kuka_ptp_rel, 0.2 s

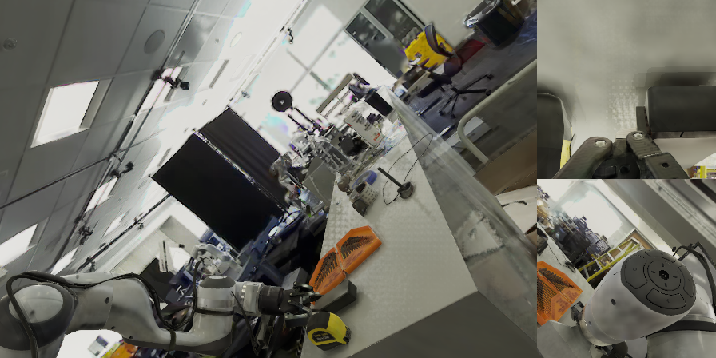R joints 62 24 -26 -120 -44 126 127, 531 207 26, 36 -61 -71, 87 50 0, 48. Camera 236 -531 408, 54 84 -7, 52 -40 -75

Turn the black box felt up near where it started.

GRIP(15.6)
